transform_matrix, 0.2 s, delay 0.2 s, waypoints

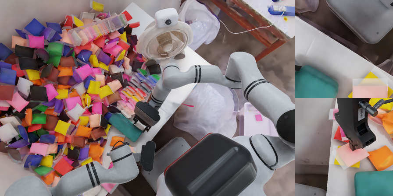R 264 19 50, -14 55 -82, 97 24 -1, 47. L 212 141 42, 8 7 -99, -71 71 0, 0. Camera 180 42 849, 21 -16 -97, -61 -79 0
right matrix: -0.195 0.970 -0.142 0.264 0.799 0.241 0.551 0.019 0.569 -0.006 -0.822 0.050; gripper: 0.047
left matrix: -0.704 -0.706 0.077 0.212 -0.702 0.708 0.073 0.141 -0.106 -0.002 -0.994 0.042; gripper: 0.000

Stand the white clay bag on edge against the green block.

right matrix: -0.197 0.970 -0.141 0.264 0.797 0.243 0.552 0.019 0.570 -0.004 -0.821 0.048; gripper: 0.064
left matrix: -0.708 -0.702 0.084 0.212 -0.697 0.713 0.079 0.141 -0.115 -0.003 -0.993 0.034
